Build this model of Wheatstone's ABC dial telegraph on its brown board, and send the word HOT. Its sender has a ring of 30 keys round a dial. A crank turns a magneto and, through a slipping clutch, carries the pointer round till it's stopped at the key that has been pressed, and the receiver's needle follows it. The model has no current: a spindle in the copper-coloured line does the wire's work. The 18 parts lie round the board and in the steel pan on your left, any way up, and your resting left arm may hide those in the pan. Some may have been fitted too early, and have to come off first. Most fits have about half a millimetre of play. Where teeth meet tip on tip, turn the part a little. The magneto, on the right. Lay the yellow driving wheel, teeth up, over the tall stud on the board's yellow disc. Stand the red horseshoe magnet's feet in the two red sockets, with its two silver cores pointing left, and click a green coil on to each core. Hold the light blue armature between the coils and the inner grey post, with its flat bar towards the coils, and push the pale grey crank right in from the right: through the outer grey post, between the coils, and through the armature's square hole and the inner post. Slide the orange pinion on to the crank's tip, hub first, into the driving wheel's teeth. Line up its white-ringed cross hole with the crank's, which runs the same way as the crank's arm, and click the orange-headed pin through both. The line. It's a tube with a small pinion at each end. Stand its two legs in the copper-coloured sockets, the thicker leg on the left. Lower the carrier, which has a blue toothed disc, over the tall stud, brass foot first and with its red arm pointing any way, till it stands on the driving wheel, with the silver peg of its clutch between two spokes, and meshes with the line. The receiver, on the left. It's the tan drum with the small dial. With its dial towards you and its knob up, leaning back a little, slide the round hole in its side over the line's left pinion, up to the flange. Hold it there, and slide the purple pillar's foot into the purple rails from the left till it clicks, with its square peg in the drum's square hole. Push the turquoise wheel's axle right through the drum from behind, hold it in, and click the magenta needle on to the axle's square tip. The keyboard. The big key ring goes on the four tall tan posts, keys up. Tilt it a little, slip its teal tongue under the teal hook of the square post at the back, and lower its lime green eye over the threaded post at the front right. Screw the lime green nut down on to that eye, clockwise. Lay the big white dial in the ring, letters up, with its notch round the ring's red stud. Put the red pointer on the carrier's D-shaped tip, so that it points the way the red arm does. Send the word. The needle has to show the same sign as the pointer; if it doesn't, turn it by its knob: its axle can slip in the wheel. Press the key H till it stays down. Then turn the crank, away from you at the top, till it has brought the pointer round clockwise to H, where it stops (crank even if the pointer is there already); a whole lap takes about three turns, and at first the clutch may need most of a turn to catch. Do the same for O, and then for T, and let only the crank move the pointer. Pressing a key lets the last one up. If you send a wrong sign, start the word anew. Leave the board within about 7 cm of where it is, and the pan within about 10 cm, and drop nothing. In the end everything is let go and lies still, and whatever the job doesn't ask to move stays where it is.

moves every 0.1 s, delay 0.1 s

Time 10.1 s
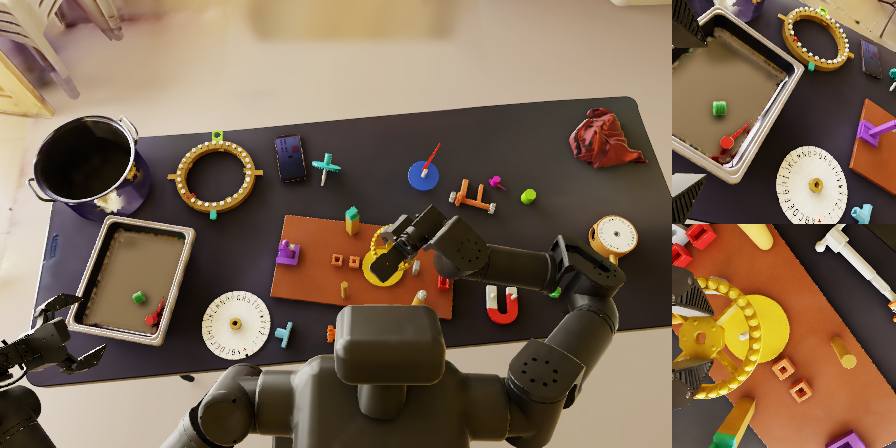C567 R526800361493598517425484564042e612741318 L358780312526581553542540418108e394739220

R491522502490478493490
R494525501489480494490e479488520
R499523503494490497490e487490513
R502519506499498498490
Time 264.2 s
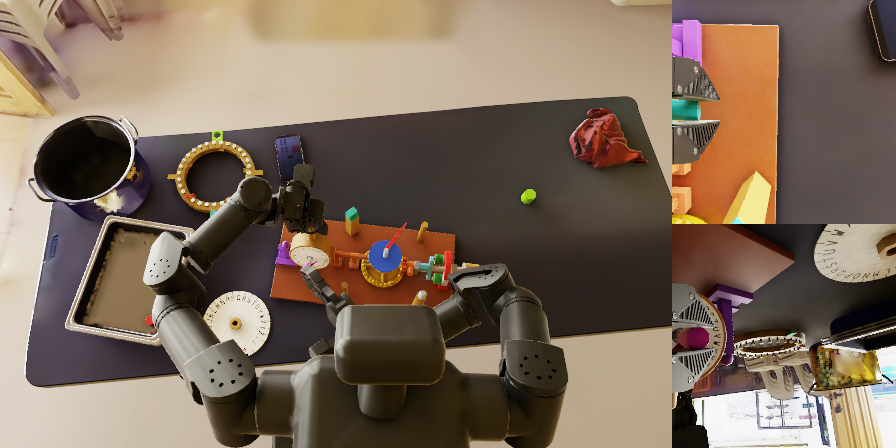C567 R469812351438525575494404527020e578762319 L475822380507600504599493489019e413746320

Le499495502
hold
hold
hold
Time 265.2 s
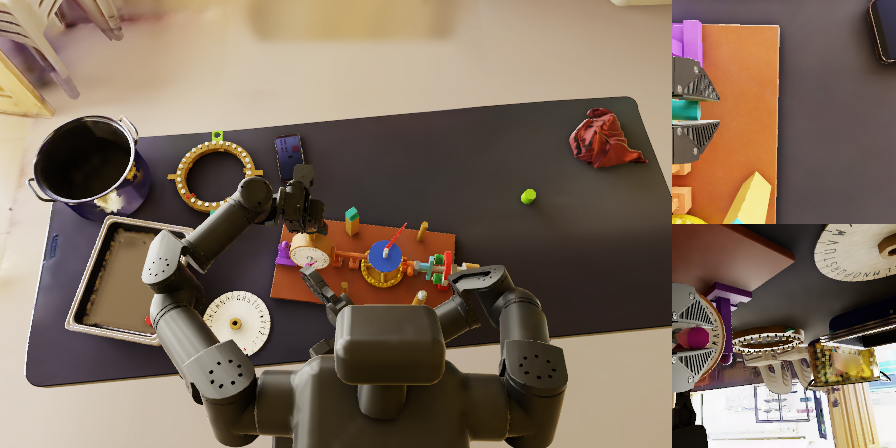C567 R469813351437522575495403524020e578762318 L475822379507600504599493489019e412745320

R501500502
R501500503
R501500504
R502500505e504502497
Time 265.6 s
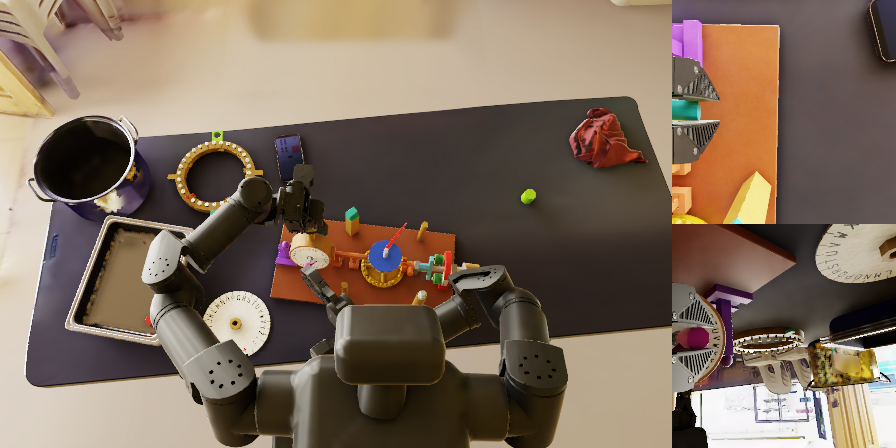C567 R469814351437522575495403524020e578762318 L475822379507600504599493489019e412745320

R502500506e504503496
R504502505
R504502505
R504502505
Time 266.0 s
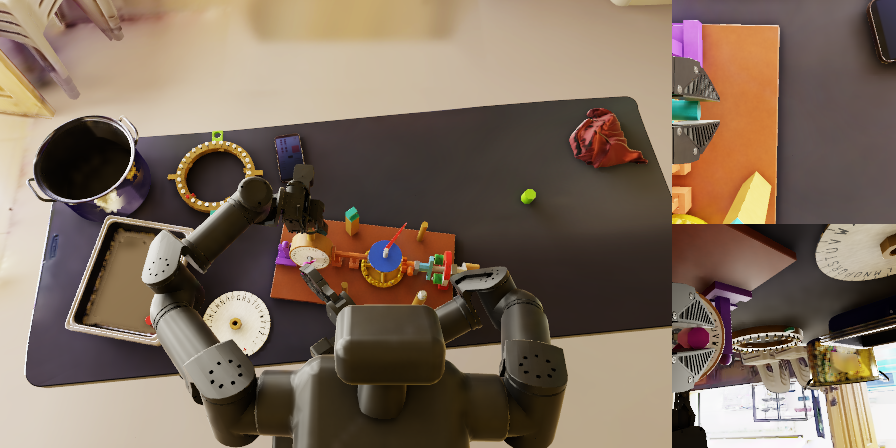C567 R469813352437521574495403524020e579763317 L475822379507600504599493489019e412745320

R504502505
R504502505
R504502505
R504501505
R504501505
R504501505
R504501505
R502500500
R499498496500500500490
R501499496500500499490
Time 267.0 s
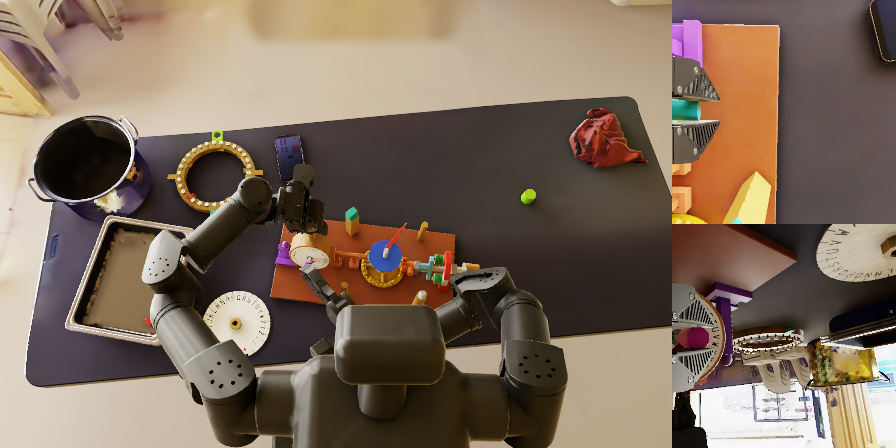C567 R469813352437522575495403524020e579763317 L475822379507600504599493489018e412745320

R503500497
R503500499
R502500500
R502500501
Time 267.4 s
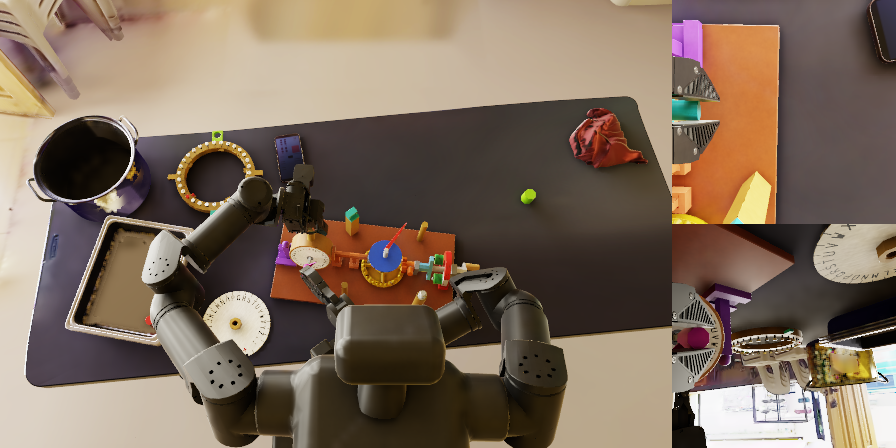C567 R469813351437522574495403524020e579763317 L475822379507600504599493489018e412745320

R502500501
R502500501
R502500501
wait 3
L500501501499500500490
L500502504
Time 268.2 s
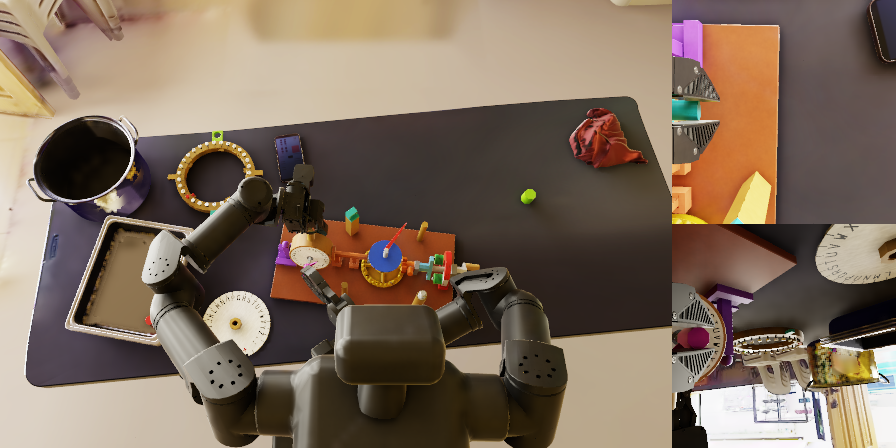C567 R469813351437522575494403524020e579763317 L475822379507600503599493489018e412745320

L500502505499500501490
L500501504499498496490
L500501503498497490490
L500501502498496488490
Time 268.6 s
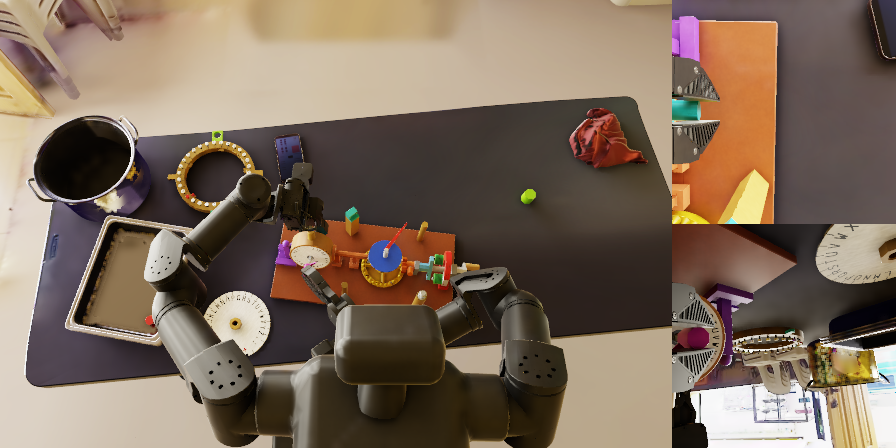C567 R469813351437522575494403524020e579763317 L476823380512599501599488490018e413745320

L499500502498496489490
L499500501498496489490
L500500501499496489490
L500500501499496489490
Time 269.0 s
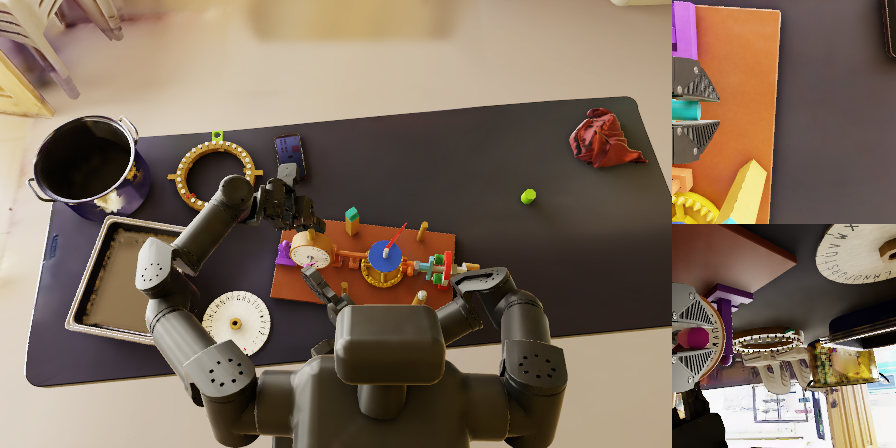C567 R469813351437522575494403524020e579763317 L476823380529596500596471496018e409746317

L500500501498497489490
L500501501498497489490
L500500501498496488490
L500500501498496488490
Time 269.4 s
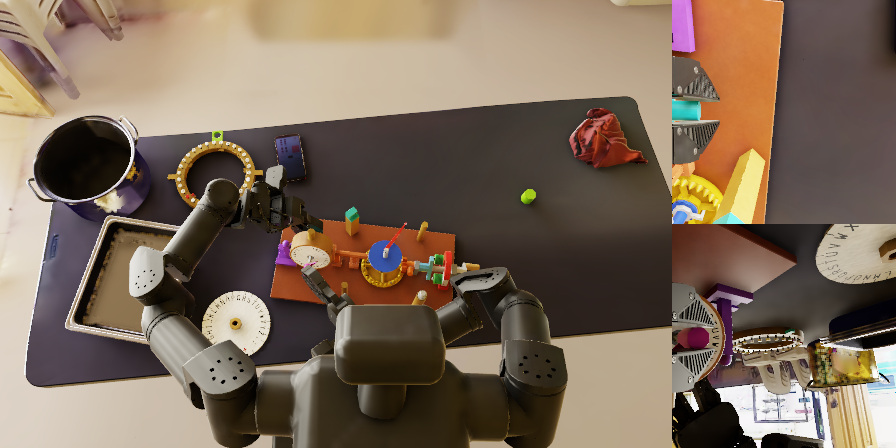C567 R469813351437522575494403524020e579763317 L477823381545590500590455501018e407747315

L500500501498497489490
L500500500498497489490
L500500500498496488490
L499500498499497493490
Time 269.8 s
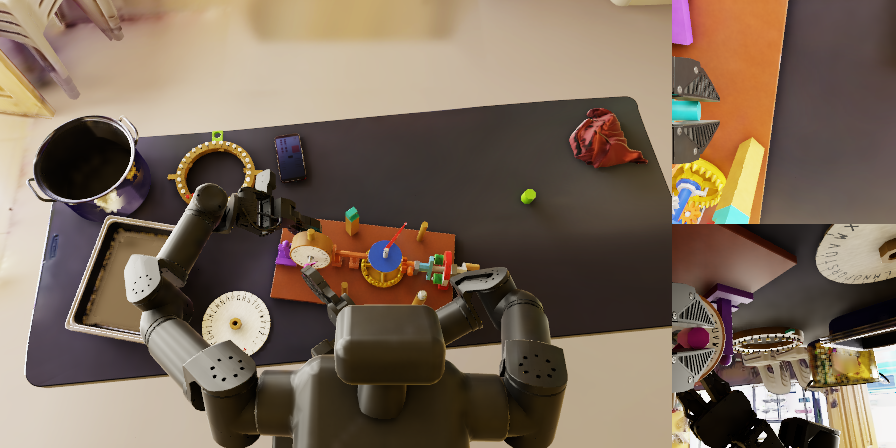C567 R469813351437522575494403524020e579763317 L477822380559581500580441506018e405748313

L499499496
L500500496
L500500497
L500500497
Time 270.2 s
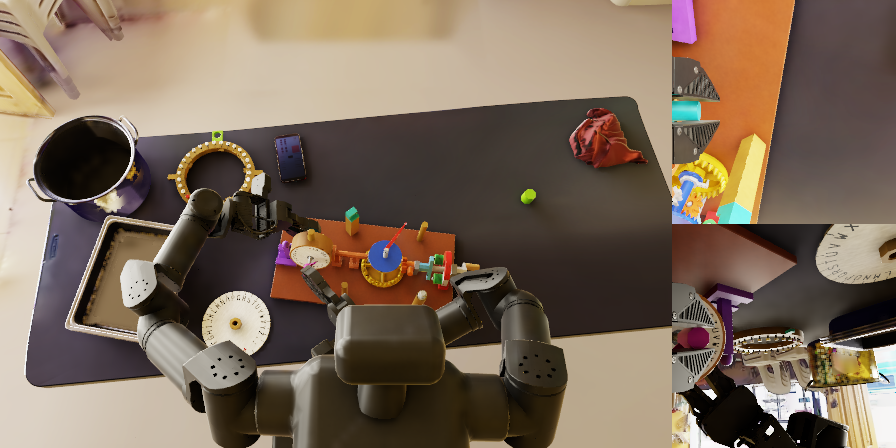C567 R469813351437522575494403524020e579763317 L477822380562578501578438508018e404749311

L501501497
L501501497
L501501498
L501501498
L501501497
L501500497
L501500498
L501501498
L501501498
R500500502 L501500498
R501500503500500502490 L501500498
R501501503 L501501498
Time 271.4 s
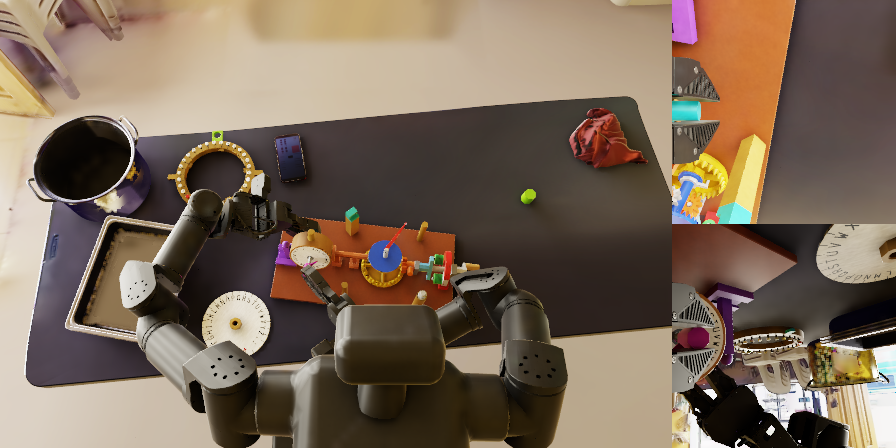C567 R469813351437522574495403524020e579763317 L477822379562578501578438508018e403749310

R502502504 L501501498
R501501504 L501500498
R501501505 L501500498
R501501505 L501500498
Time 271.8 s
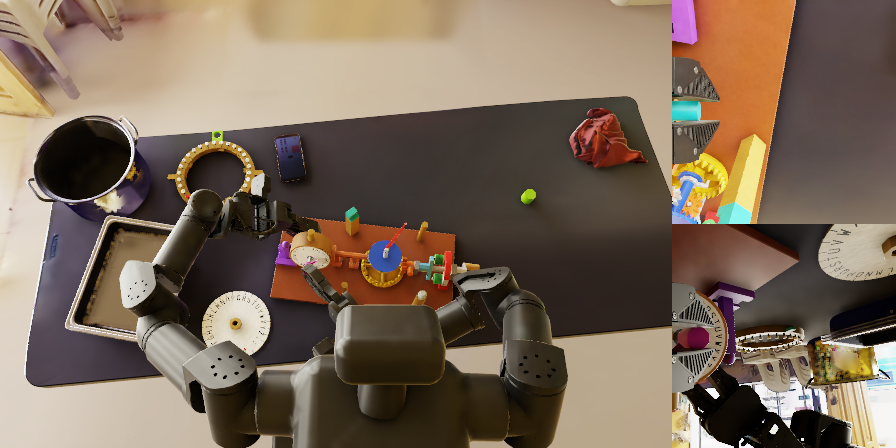C567 R470813352437521574496403524020e580763317 L477822379562578501578438508018e403749310

R500501504 L501500498
R500501502 L501500498
Re502503496 L501500498
Re501503496 L501500498
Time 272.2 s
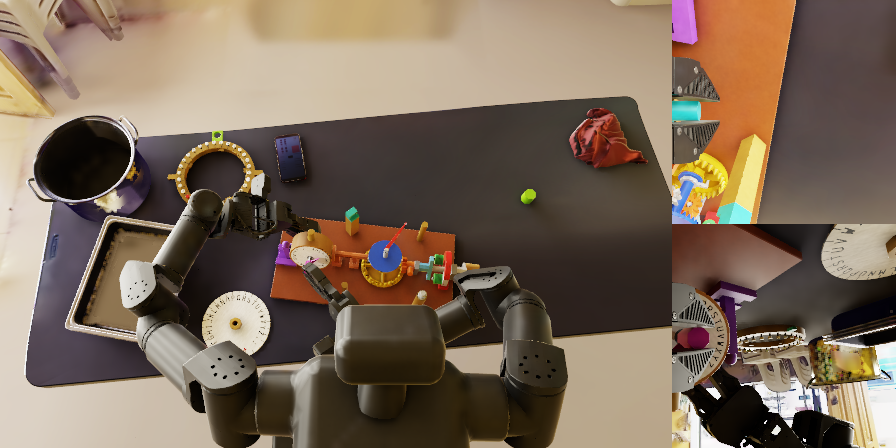C567 R470813353437521574496403524020e581763317 L477822379562578501578438508018e403749310

L500500498
L501500498
L501500498
L500500498
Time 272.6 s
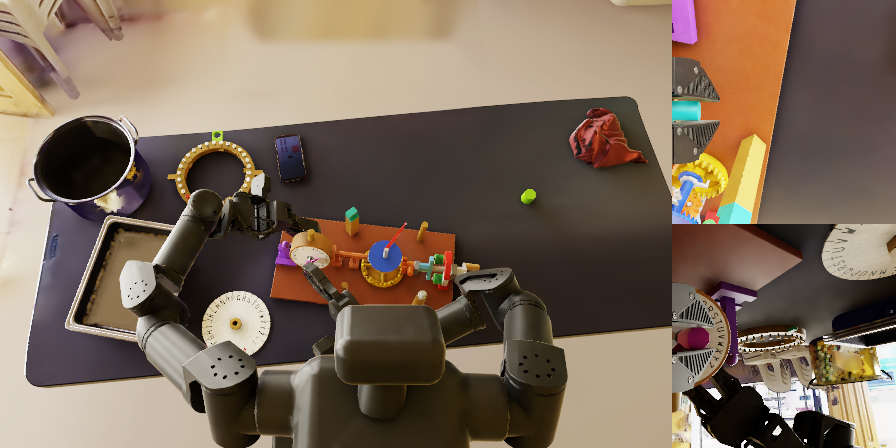C567 R470814353437521575496403524020e581763317 L477822379562578501578438508018e403749310

L500501498
L501501498
R500500500499501500490 L500500498
hold
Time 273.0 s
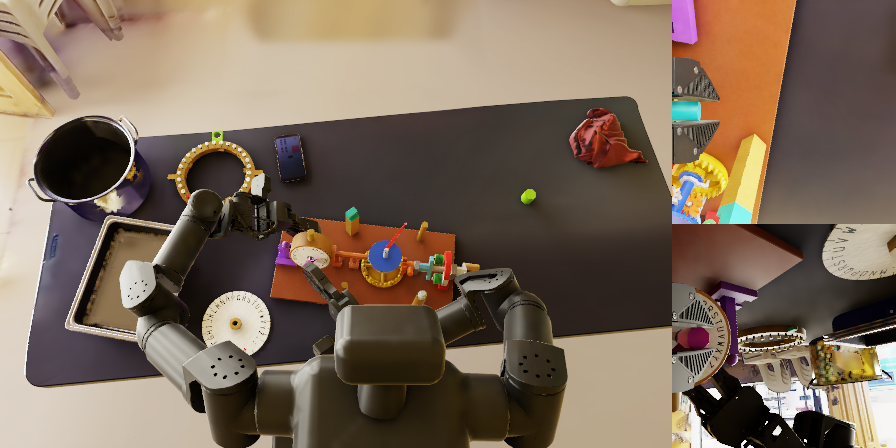C567 R470814353437521575496403524020e581763317 L477822379562578501578438508018e403749310

R501500501
R501500502 L500501498
R501501504
R501501506
R502502508
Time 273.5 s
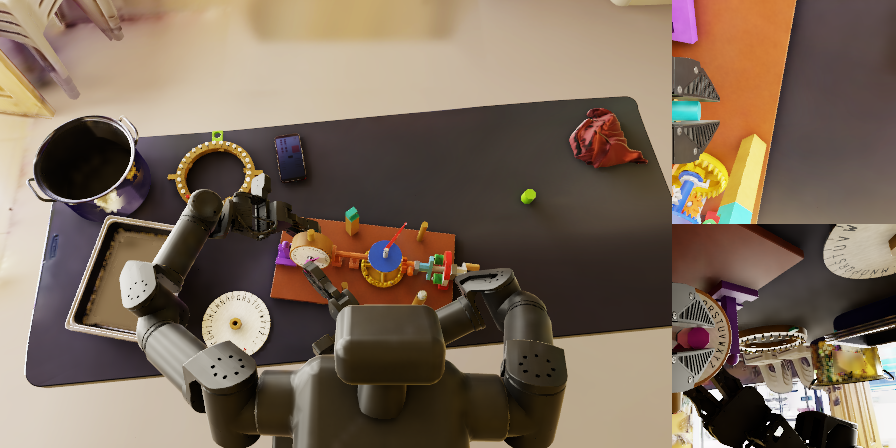C567 R470814354437522575496403525020e581763317 L477822379562578501578438508018e403749310

R502502508
R503501508500501498490
R504501508
R504500507e503502497
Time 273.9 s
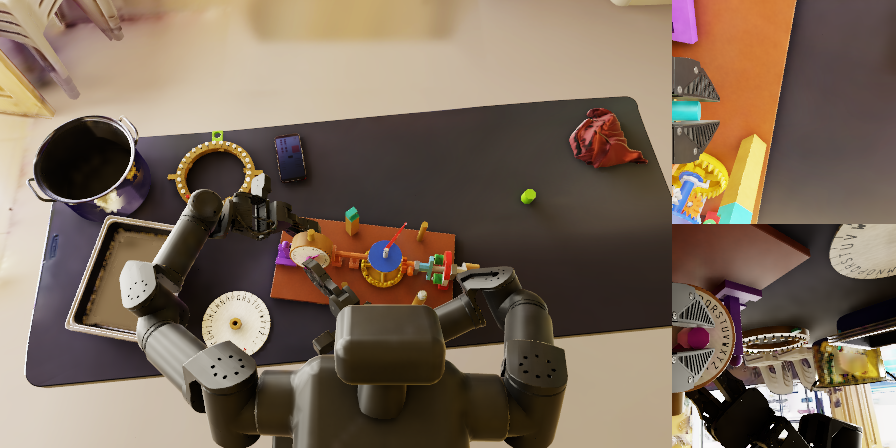C567 R470814356437522575495403525020e581762317 L477822379562578501578438508018e403749310

R505501508501502499490e504503496
R505501507 L501500498
R505501507 L500500498
R505500507 L500501498
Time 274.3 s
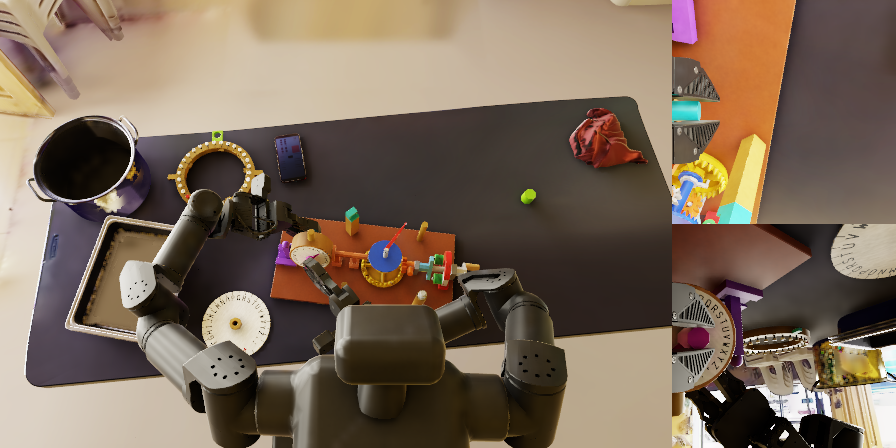C567 R470814356437522575495403525020e582763316 L477822379562578501578438508018e404749310

R505500507 L501501498
R505501507 L501500498
R505501507 L500501498
R505500507 L500501498
R505500507 L500501498
R505501507 L500501498
R505501507 L500501498
R502500503500501499490 L500500499
R500499500500500500490 L500500500
L499500500500500500514
L499500500500500500511
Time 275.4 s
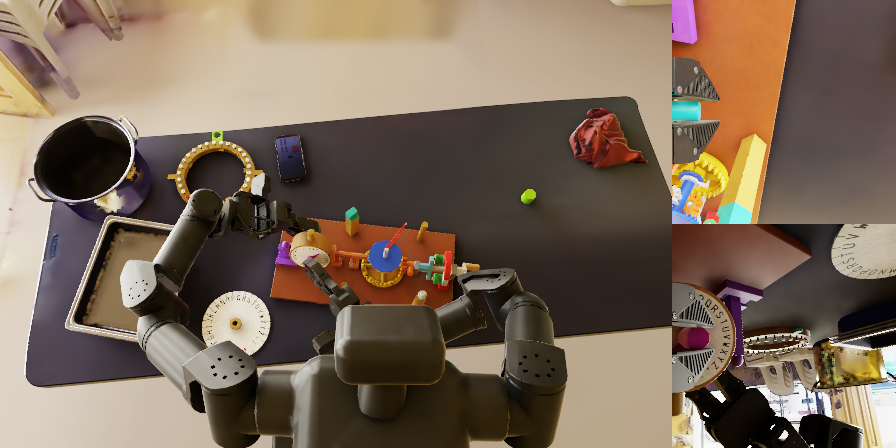C567 R470814356438523575495403525020e582763316 L477822379562578501578438508019e404749310

L499500500500500500508
L498501502
L498501503
L499501503
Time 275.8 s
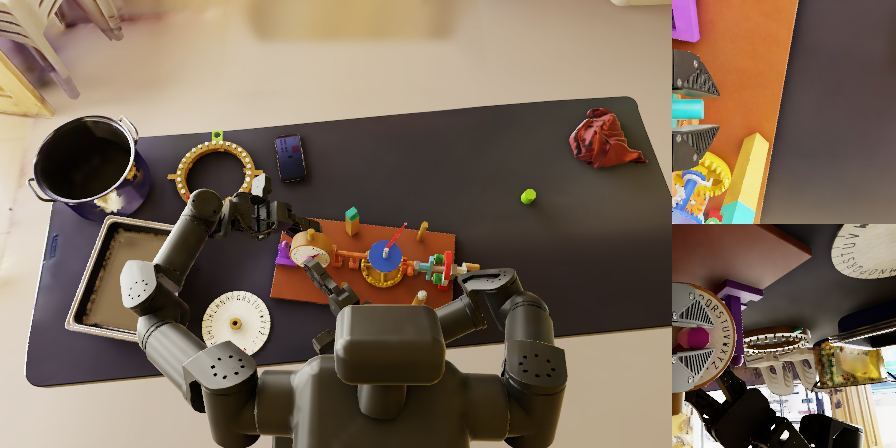C567 R470814357438523575495403525020e582763316 L477822379563578500578437508027e404749310

L500500502
L493492507
L486485512
L478482518500498502500
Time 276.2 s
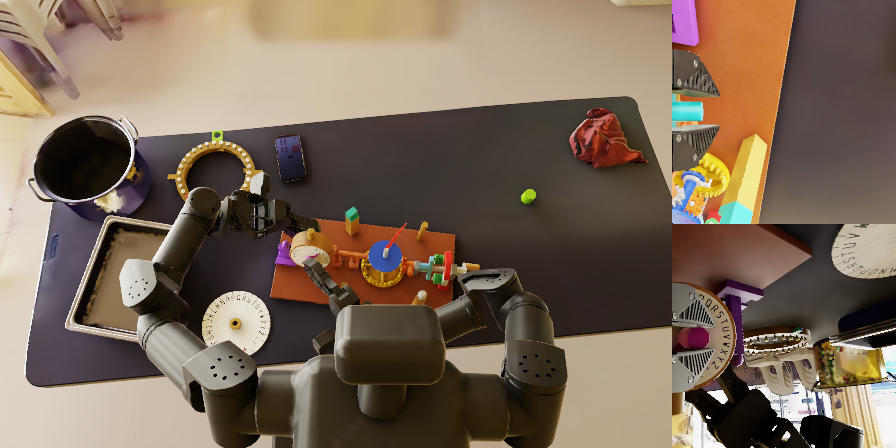C567 R470814357438522575495403525020e582763316 L475820380562578500578438508027e404748311

L474484519499496503500
L455490520495489509531
L438495521491483515531
L434497521491480518523
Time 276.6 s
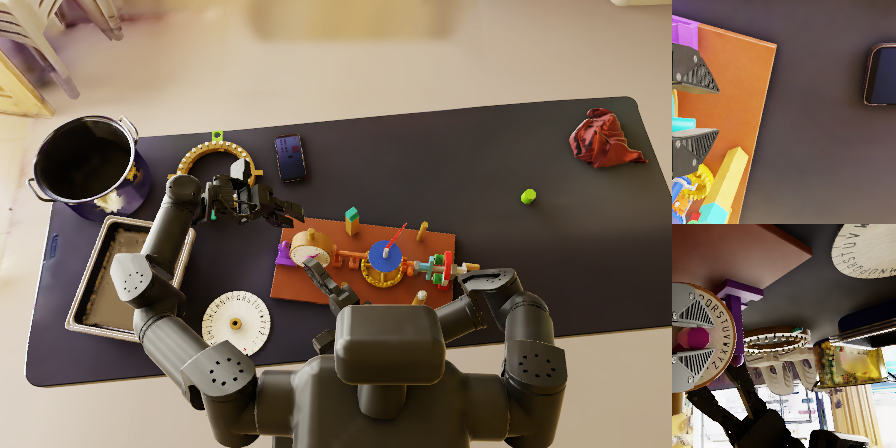C567 R470814357438522575495403525020e582763316 L460815387555584502582446520042e403742314

L441495520492480517509
L446495516493480516500
L447495516494479516500
L450496515496479516500
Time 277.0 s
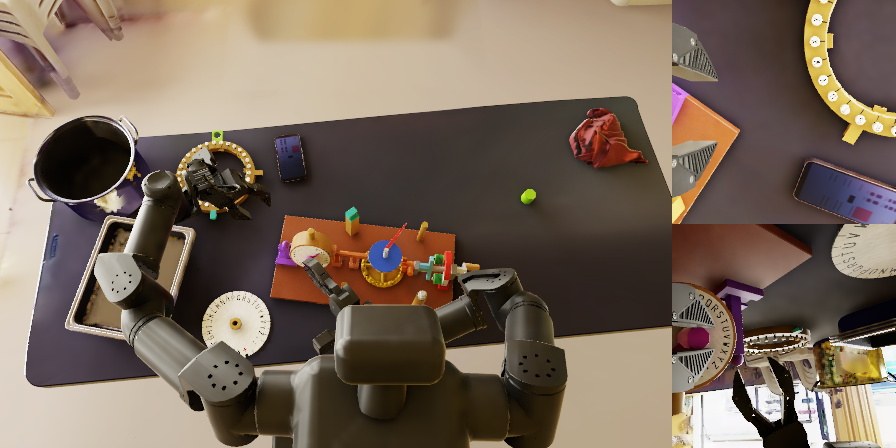C567 R470814357438522575495403525020e582763316 L434813395531595504581471551058e399738312

L453496516498480516500e496500496
L454498514499479516500e498503497
Re502504496 L457500514500478514500
Re502504495 L458505512501479514500
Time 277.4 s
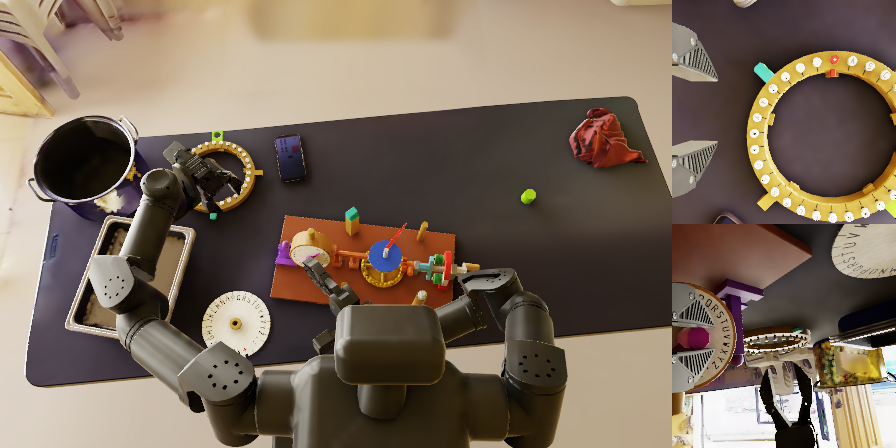C567 R471814357438523575495403525020e582763316 L413812401506600507565491576058e397737311

L459509513502479515500
L467517509503481514500
L473523507503482512500
L485523503502488508500
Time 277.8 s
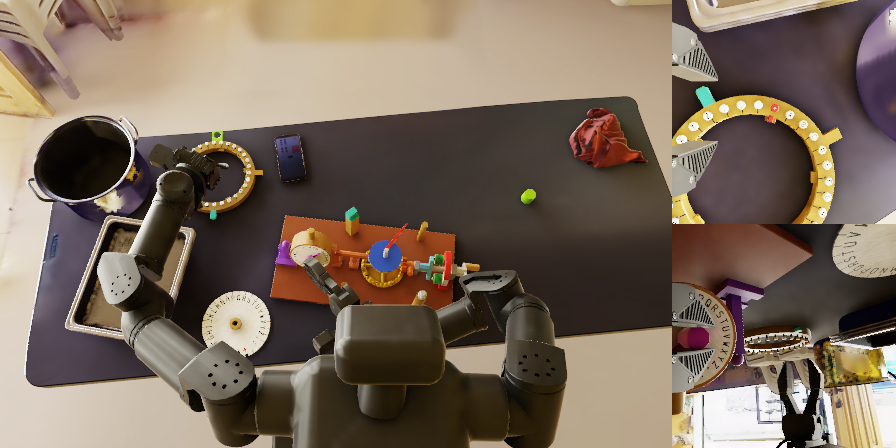C567 R471814357438522575495403525020e583764316 L396817406482598509539499592058e399739312

L495520501501494504500
L497511499500497502500
L499505498
hold
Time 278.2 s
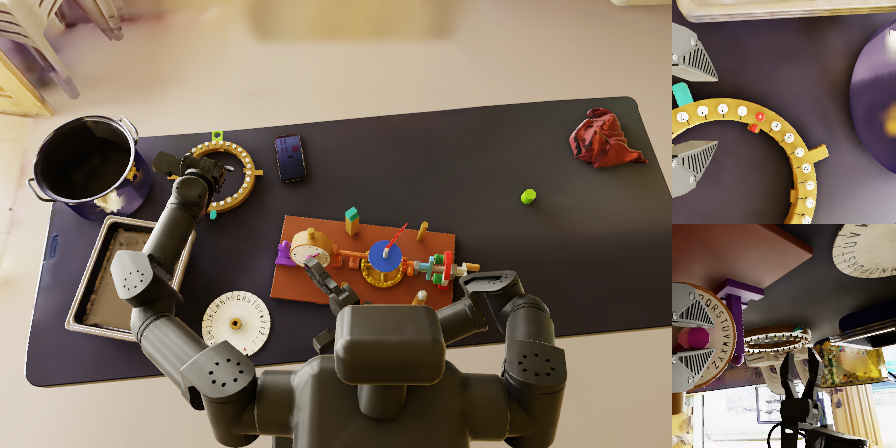C567 R471814357438522575495403525020e583764316 L393823407475597508531500595058e403742314

hold
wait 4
R500500500499498493490
R501500500498497487490
R500498500499497487490
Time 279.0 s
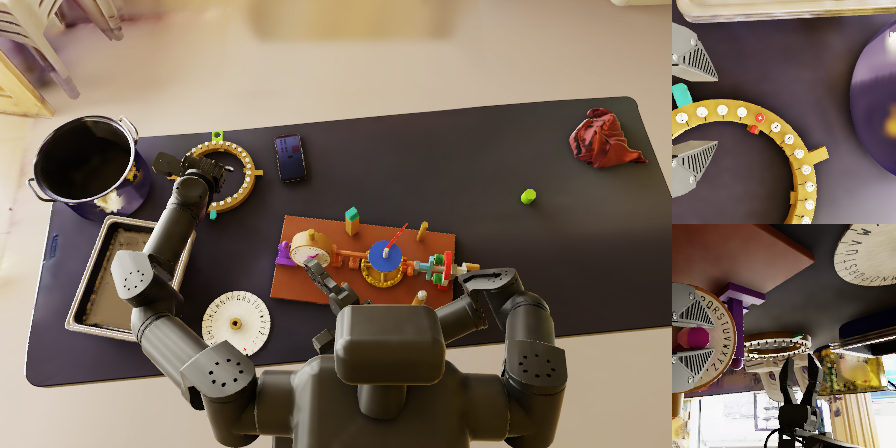C567 R471815357438528574488404526020e582762317 L393823406475597508531500595058e403742314

R500499500499497488490
R500499500500498493490
hold
hold
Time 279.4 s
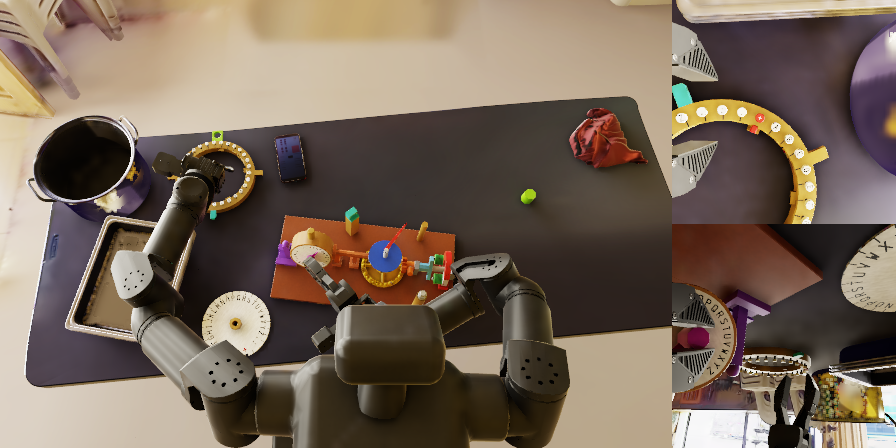C567 R471814357440536571475407527020e579757323 L393823406475597508531500595058e403742314

hold
hold
R500499500500500500514
R500499500500500500511
R499500500500500500509
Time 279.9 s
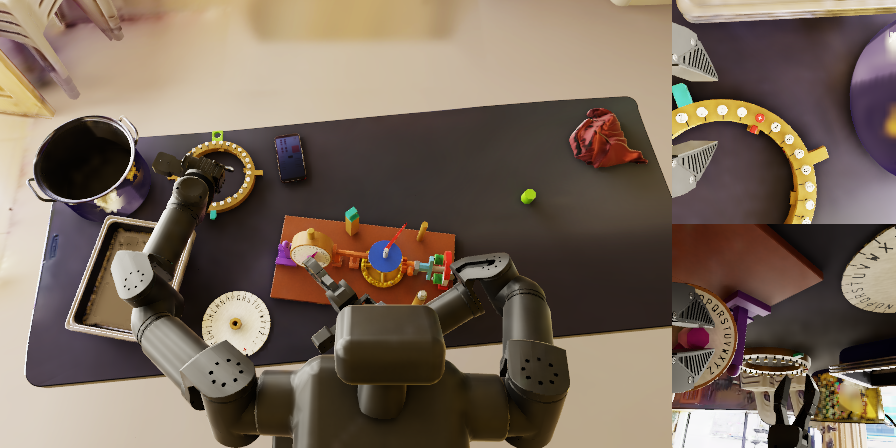C567 R471814357440536572475407526024e579756323 L393823406475597508531500595058e403743314

hold
hold
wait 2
R507496491
R513492483
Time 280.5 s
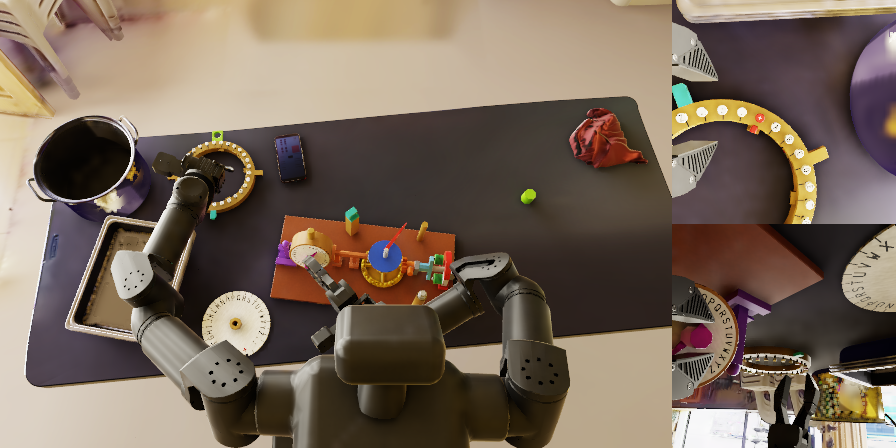C567 R471814356440536572475407526029e579756323 L393823406475597508531500595058e403743314

R518489475496498499500 L497511501
R520488471493498498500 L493522502
R523481465482495494533 L493526500
R526478457471492491533 L493525500
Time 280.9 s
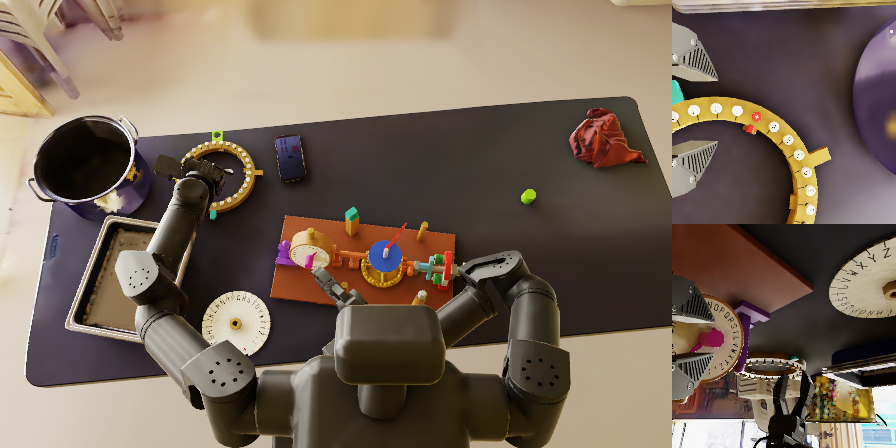C567 R479810345440546566471411535033e587752324 L392828407475597508531500595058e405744315

R529464472473492494525e552447506 L494521501
R534466483475493494510 L494518500
R547470499477495493500 L496509501500500500479
R553469511479495494500 L499502500500500500479
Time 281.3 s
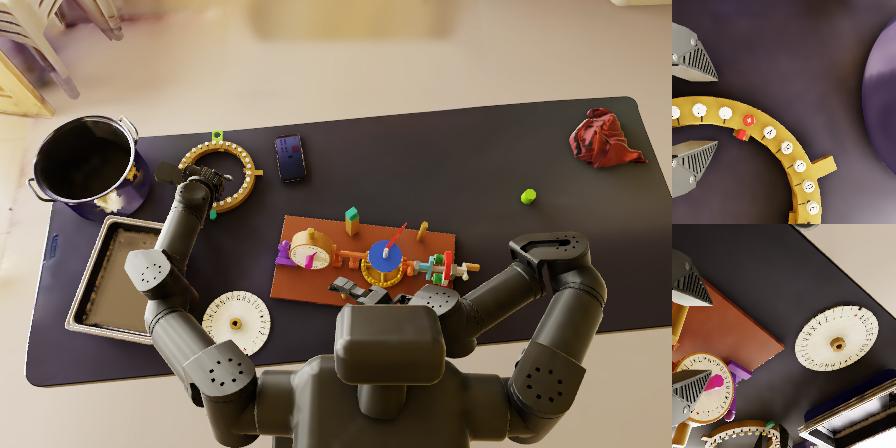C567 R493802330442576530453439564062e607732324 L390836407475597508531500595056e409746317

R560474527483497494500 L500499501501500500460
R561479538487499494500 L500499501501500500460
R561486543491500493500e528488463 L500500501500500500467
R558490545493500493500e517496474 L500500501500500500474
